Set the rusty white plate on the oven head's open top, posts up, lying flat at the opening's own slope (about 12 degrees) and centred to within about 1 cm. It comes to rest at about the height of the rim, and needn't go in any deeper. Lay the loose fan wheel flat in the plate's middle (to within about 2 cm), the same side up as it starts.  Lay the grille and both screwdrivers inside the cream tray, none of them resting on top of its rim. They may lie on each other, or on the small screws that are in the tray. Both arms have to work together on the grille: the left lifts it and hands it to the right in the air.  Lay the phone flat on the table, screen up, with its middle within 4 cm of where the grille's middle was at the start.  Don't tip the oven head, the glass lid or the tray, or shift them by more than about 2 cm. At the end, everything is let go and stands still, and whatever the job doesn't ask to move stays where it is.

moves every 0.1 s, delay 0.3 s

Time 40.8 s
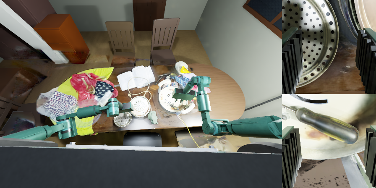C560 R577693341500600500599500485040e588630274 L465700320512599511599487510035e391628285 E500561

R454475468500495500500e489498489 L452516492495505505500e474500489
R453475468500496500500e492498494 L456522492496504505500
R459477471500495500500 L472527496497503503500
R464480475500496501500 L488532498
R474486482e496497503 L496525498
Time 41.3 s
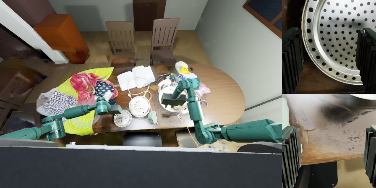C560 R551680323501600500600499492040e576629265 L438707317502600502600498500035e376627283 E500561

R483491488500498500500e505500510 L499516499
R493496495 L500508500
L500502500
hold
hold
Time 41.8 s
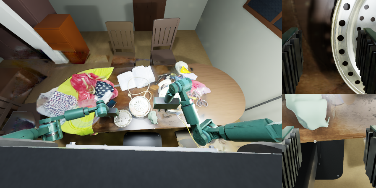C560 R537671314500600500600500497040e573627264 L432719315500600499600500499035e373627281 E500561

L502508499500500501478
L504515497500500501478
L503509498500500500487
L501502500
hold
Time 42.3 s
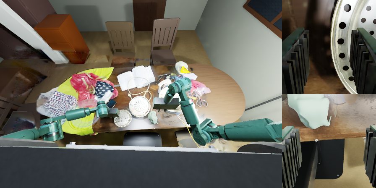C560 R536671313500600500600500498040e573627264 L432720315500600500600500499027e374628281 E500561

hold
hold
L499502499
L499503499
L499504500
L500504500
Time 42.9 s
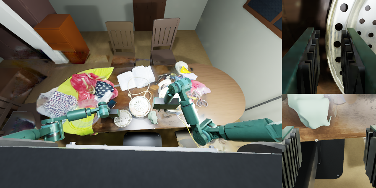C560 R536671313500600500600500498040e573627264 L433723315500600500600500499014e376628280 E500561

L500503500
L500503500
L500500500
L500500500
L499500500
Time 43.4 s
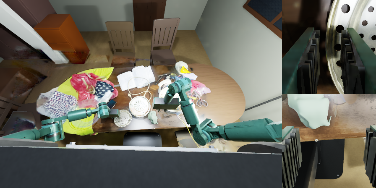C560 R536671313500600500600500498040e573627264 L433724315500600500600500499014e376628280 E500561

L499499500
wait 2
L500500500500500500486
L500500500500500500486
L500500499500500500494
hold
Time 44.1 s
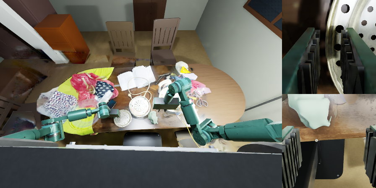C560 R536671313500600500600500498040e573627264 L433724315500600500600500498014e376628280 E500561

hold
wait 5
R497500499 L493493497
R495501498 L486486493
R492502498e505500508 L488468493
R490502497e507500511 L492451496
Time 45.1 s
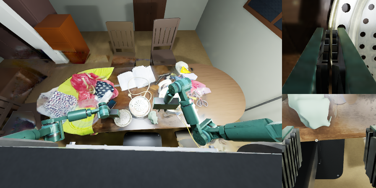C560 R536671313500600500600500498040e573627265 L433723314500600500600500498003e375628280 E500561

R488503496 L506446499
R485503495 L521446499
R484503494 L543460499e540506510
R484503494e500498509 L558475498e557507509
R486503495e504498513 L564481497
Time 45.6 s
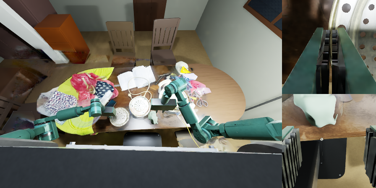C560 R532672312500600500600500498040e574627267 L429705312498600500600502499003e368626280 E500561

R488503496 L564482497
R490502497 L558484498
R492502497 L553486498
R494502498e505499512 L538490499
R496501499e508499515 L525493499
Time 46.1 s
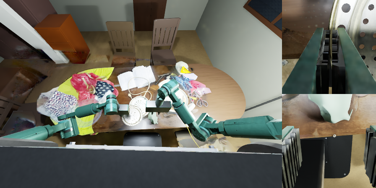C560 R524674309500600500600500498040e572626269 L461689310499600500600501499003e397627286 E500561

L512496500
L503499500
hold
hold
R496509502499499500474
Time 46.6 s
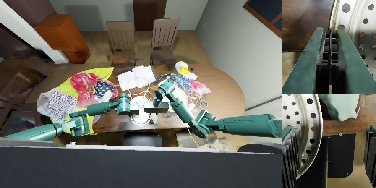C560 R521674308500600500600500498040e573625272 L476684309499600500600501498003e412624288 E500561

R493518504499497500474
R494519503500498500483
R496518502500499500494e507500509
R498515501e509500511
R501513501
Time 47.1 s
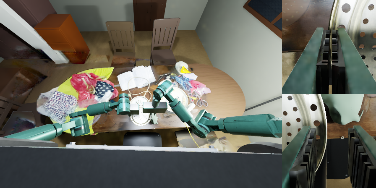C560 R519678309500600500600500500020e573625272 L476684309500600500600500498003e412624288 E500561

R501507501500500500485
R500501500500500500485
R500500500500500500494
hold
hold
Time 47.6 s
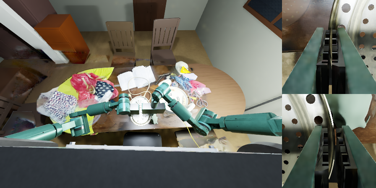C560 R518685310500600500600500501005e575625275 L476684309499600500600501498003e412624288 E500561

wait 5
L500500500500500500514
L500500500500500500513
L500500500500500500507
hold
hold
hold
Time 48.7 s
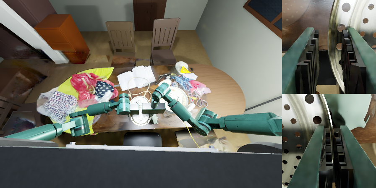C560 R518685310500600500600500501004e575625275 L476684309499600500600501498015e412624288 E500561

L499494500
L499487500
R509502508500498500497 L487487501500500500540
R518504516500496500497 L474488500500500500540
R532507528500494500497e530501523 L463495502500501500540
R543508538500493500497e538500528 L458501504500502500540
R548509542500492499497 L459509511500505500532
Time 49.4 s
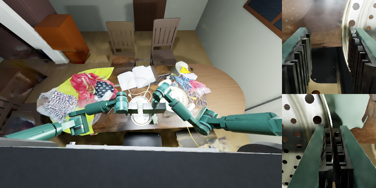C560 R521686312500600499600500504004e578625276 L473679309500600500600500498030e409624289 E500561

R550510543500492499497 L461515518500508500521
R549509543501492500497 L465517522500509500510
R549509543501492500497 L466519525500509501500
R550509543500492500497 L468520525500510500500
R550509543500492500497 L468520525500510500500
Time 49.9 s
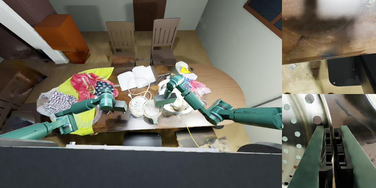C560 R541690329500600499598500518003e594625287 L453682314500600500600500491079e392626290 E500561

R550509543500492499497 L468519525500510500500
R549509543500492499497 L468519525500510500500
R549508543500492500497 L468520525500509500500
R549508542500492500497 L468520525500510500500
R548511542500492500497 L470518524501510500500e488496501
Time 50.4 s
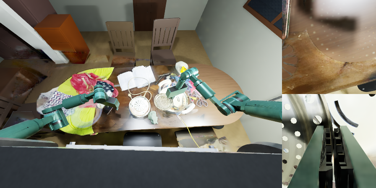C560 R570695354500600499593500536003e611618299 L435693329500600500595500469079e376622294 E500561

R547514542500492500497 L470517523500509501500e491497501
R533527529501495500497 L477517517500506500500
R518540517501498500497 L483516512500504500500
R505532509 L491514506
R499524501 L498513502
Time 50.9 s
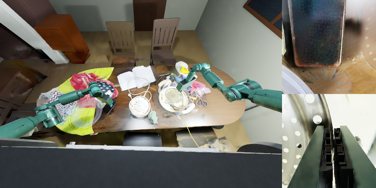C560 R596703376501600500587500550003e614606312 L419704342500600500588500452079e368619296 E500561

R499512501 L500508501
R500504500 L500503501
hold
hold
hold
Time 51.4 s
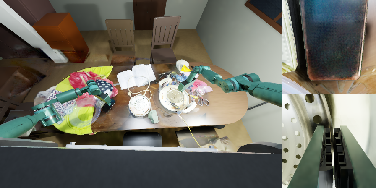C560 R603708378501600499586500552003e611596319 L419702344500600500586500449079e369616296 E500561

Re496494505 L502513497500499500500
Re495493505 L504526494500498500500
L503527495
L501524498
L500514500
L501503500
hold
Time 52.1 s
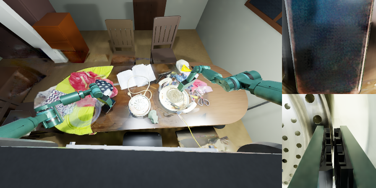C560 R602707378500600500586500551003e611595320 L419709342500600500587500451079e371618295 E500561

hold
hold
hold
R501502500e495495503 L501502501
R502504500e495498505 L501504500500499500500
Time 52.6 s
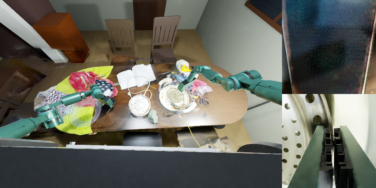C560 R602708378501600500586500551003e611594320 L419713343500600500587500451079e373619295 E500561

R501504500 L500504500
R500504500 L500503500
R499502500 L500503500e499505499
L500505500
L500504500
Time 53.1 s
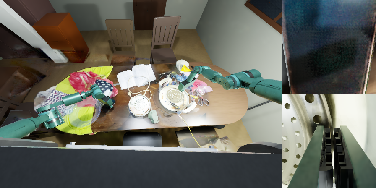C560 R603708379500600500586499551003e610593321 L419714343500600500588500452079e373619295 E500561

L500504500
L500504500
L500504500
L500504499
Re497505499 L500504499
